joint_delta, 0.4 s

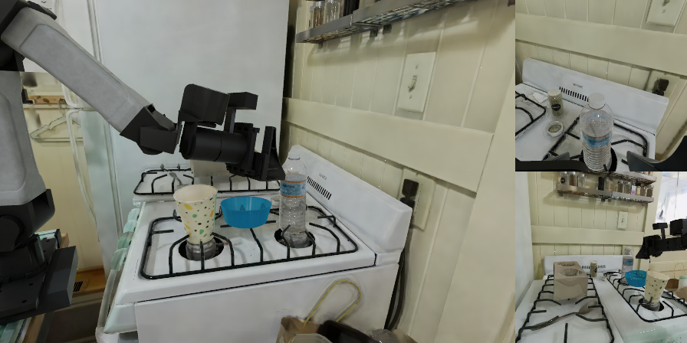R joints -17 90 47 28 -28 -12, 450 -65 183, 96 20 -22, 22 -97 9, 73. Camera 175 -539 367, 44 84 -31, 89 -45 4

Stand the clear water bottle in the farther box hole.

R508540506499509499500
